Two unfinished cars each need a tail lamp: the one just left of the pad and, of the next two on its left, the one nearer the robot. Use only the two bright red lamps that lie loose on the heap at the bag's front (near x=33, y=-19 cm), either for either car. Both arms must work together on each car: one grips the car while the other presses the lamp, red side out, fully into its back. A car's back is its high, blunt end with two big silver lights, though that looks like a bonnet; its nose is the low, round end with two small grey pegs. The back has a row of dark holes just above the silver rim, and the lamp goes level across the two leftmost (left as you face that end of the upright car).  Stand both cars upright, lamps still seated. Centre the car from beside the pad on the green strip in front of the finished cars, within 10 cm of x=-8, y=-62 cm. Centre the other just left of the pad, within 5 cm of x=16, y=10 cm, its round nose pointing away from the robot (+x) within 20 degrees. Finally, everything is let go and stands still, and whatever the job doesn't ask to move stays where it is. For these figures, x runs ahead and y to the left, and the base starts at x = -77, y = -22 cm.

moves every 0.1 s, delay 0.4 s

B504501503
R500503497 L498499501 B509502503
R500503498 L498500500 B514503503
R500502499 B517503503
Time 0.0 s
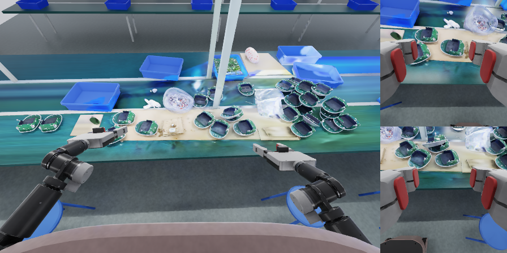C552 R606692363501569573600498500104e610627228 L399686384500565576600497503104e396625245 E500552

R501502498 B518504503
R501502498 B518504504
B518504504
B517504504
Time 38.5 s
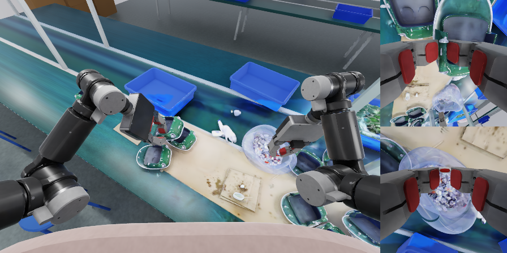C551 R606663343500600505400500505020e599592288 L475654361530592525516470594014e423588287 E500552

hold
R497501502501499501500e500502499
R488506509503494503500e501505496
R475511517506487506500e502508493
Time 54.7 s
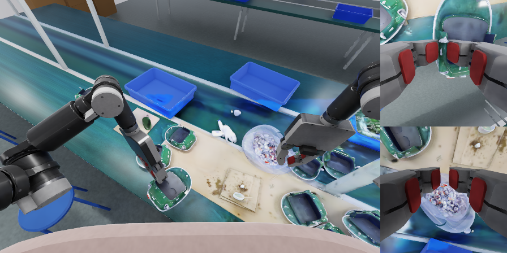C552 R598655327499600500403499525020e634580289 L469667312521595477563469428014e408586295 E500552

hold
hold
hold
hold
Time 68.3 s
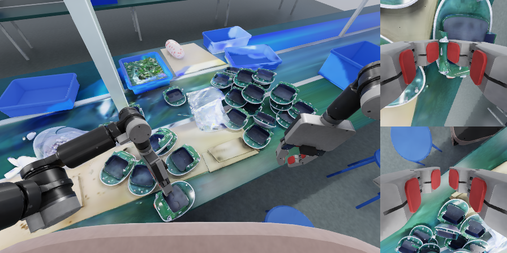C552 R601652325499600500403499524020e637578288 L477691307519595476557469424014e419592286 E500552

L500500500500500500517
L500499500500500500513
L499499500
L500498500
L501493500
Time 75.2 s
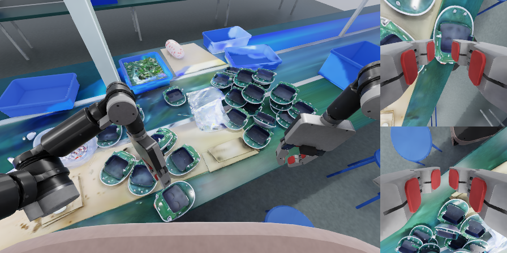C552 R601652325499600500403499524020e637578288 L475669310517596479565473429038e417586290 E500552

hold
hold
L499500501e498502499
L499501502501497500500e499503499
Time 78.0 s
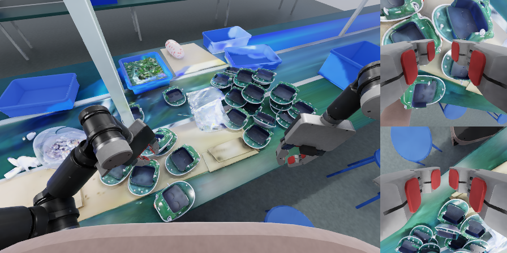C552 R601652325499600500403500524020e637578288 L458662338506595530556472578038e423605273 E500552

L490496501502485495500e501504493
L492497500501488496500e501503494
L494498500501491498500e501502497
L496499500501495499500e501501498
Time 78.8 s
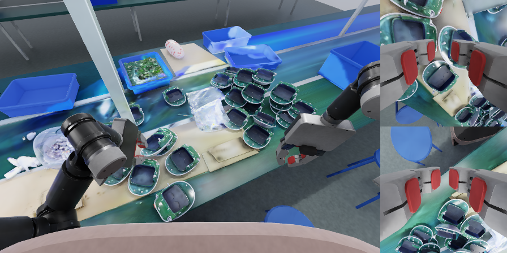C552 R601652325499600500403500524020e637578288 L451659339503593538511462592040e425608268 E500552

hold
B500504506
B499508511
B498513515
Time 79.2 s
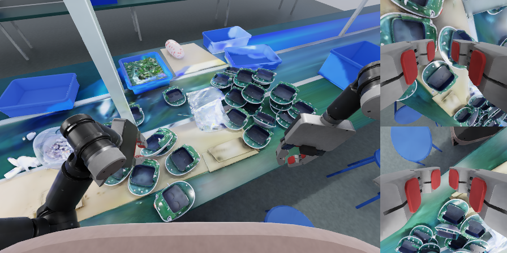C552 R601652325499600500403500524020e637578288 L451659339503593538511462592040e425608267 E500552

B498517518
B498518520
B498518521
B498518521
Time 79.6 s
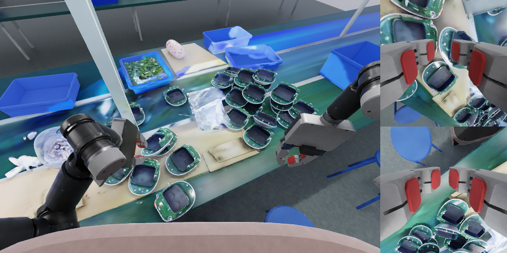C552 R599652326499600500403500524020e636578289 L449659339503593538510462592039e424608266 E500552

B498518521
B499518521
B499519521
B499519521
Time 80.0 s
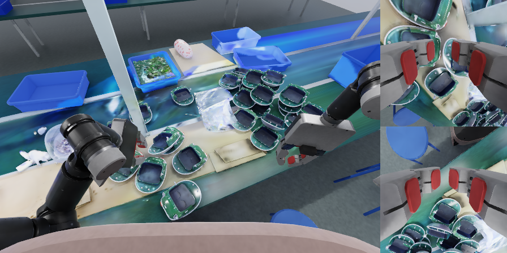C553 R598657322499600500403500525020e634583285 L448663338503593538512462592038e421613266 E500552

B498519521
B498518520
B498518521
B498518521
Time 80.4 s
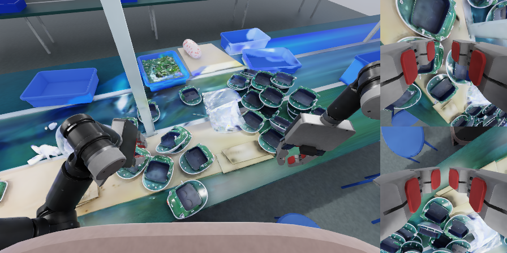C552 R600653324499600500403500523020e636579286 L449659336502593538510462592038e424609264 E500552

B498518521
B498519521
B499519520
B499518520
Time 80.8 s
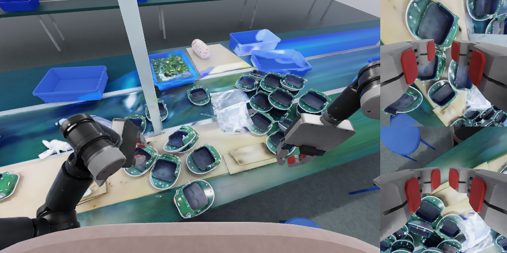C553 R599655323499600500403500523020e636581286 L449661335502593538510462592039e424611263 E500552

B499518520
B498518521
B498518521
B498518521
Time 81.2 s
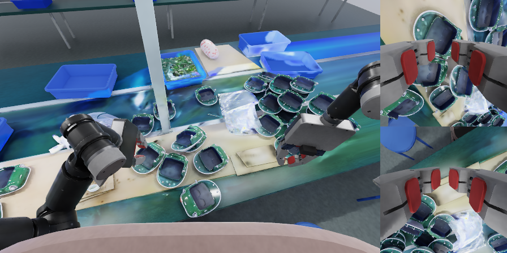C552 R598654325499600500403500524020e634580287 L448661339503593538511462592040e422610267 E500552

B499519521
B500519521
B501519521
B502518521
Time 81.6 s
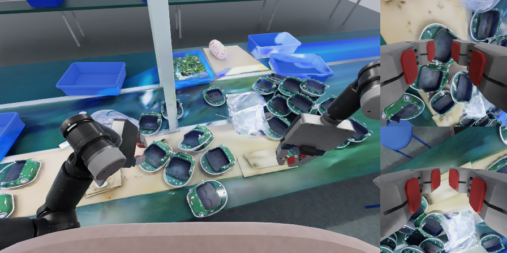C553 R598658322499600500403500523020e635584285 L448664335503593538510462592040e423614263 E500552

B502518521
B502518521
B502518521
B502518521
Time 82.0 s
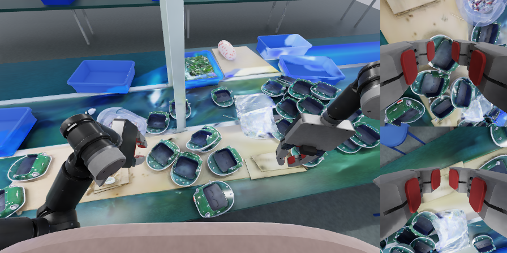C552 R598656324499600500403500524020e634582287 L448663338503593538511462592040e422612266 E500552

B503518520
B503518521
B503519521
B503519521
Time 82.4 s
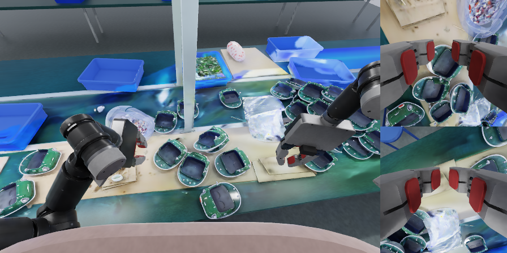C552 R593650329499600500403500524020e630576292 L443656342503593538510462592038e418606270 E500552

B502519521
B502518521
B502518521
B503518520
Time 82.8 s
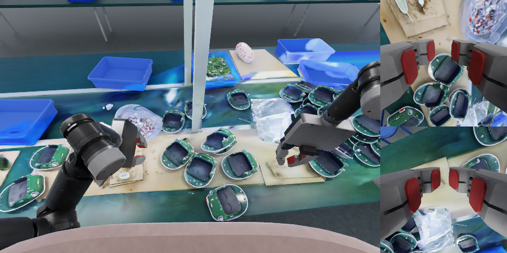C552 R594655330499600500403500525020e630581292 L444661345503593538511462592038e418611273 E500552

B503518520
B503518521
B503518521
B503518521
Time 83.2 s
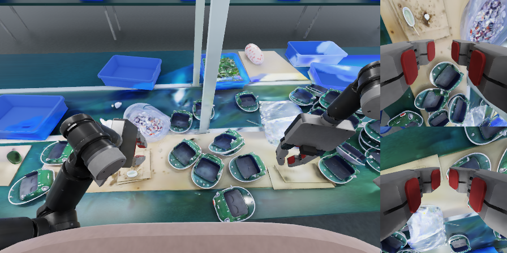C553 R596655326499600500402500522020e633581290 L445662337502593538509462592040e421611264 E500552

B502518521
B502518521
B502519521
B503519521
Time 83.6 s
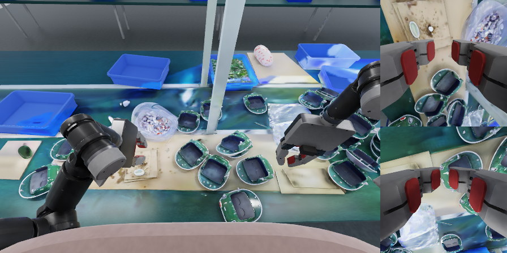C552 R598655325499600500403500523020e634581288 L447661338503593538510462592040e422611266 E500552

B503519521
B504518521
B505518520
B506517520
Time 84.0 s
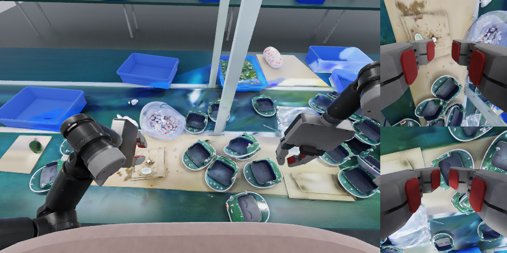C552 R597653327499600500403500523020e633579290 L446660339502593538510462592039e421609267 E500552

B506517520
B506517521
B507517521
B507517521
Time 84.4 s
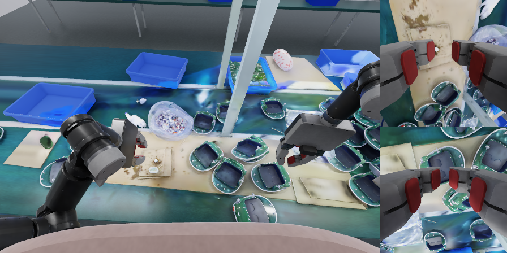C552 R598654327499600500403500525020e634580289 L448660342503593538511462592038e422610270 E500552

B507517521
B507517521
B506517521
B506517521
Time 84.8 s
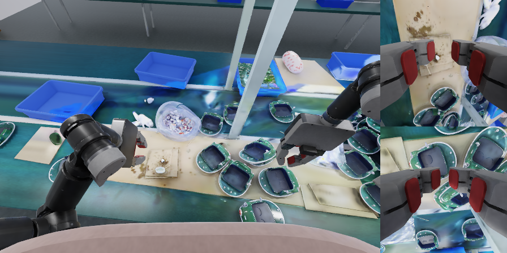C552 R599653325499600500403500525020e635579287 L449660340503593538511462592038e423609268 E500552

B506517521
B507517521
B507517521
B507518521
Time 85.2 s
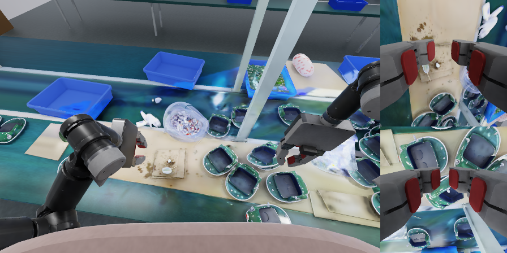C552 R599655325499600500403500524020e636581288 L449662339503593538510462592039e424611267 E500552

B507518521
B507518520
B507517520
B507517520
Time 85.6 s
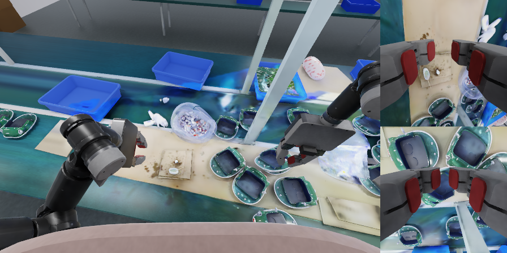C552 R593653327499600500403500524020e629579289 L443660340503593538510462592040e417609268 E500552

B507517521
B507517521
B506517521
B506517521
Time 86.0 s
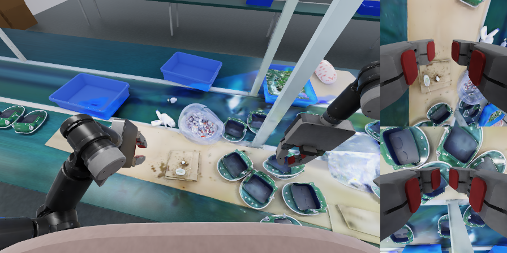C552 R596650324499600500403500525020e632576287 L446657339503593538511462592040e420606267 E500552

B506517521
B508516521
B509516521
B510516521
